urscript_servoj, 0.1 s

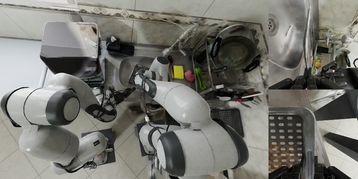R joints -12 -15 8 -161 13 133 107, 307 -209 114, -21 14 -97, -83 50 25, 22. L joints 19 23 -38 -162 -132 110 92, 334 -127 110, 41 -90 -17, 17 -11 98, 3. Camera 97 -13 1014, 25 -12 -96, -16 -98 8
servoj([-0.2125, -0.2629, 0.1459, -2.8124, 0.2337, 2.3300, 1.8614]) # right
rq_move(191) # right
servoj([0.3385, 0.3959, -0.6586, -2.8228, -2.3065, 1.9260, 1.6135]) # left
rq_move(246) # left

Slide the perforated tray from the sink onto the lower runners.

rq_move(254) # right
servoj([0.3381, 0.3953, -0.6589, -2.8231, -2.3081, 1.9260, 1.6135]) # left
rq_move(250) # left
